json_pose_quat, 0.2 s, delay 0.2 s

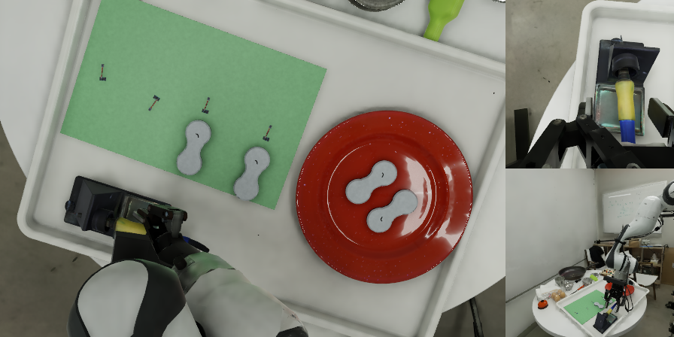R 510 137 74, 11 56 -82, 98 -20 0, 62. Camera 725 -34 855, -15 2 -99, 2 -100 -3
{"arm": {"position": [0.510, 0.137, 0.074], "rotation": [0.192, -0.738, -0.604, -0.231], "gripper": 0.062}}

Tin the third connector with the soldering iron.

{"arm": {"position": [0.519, 0.141, 0.063], "rotation": [0.190, -0.738, -0.605, -0.231]}}
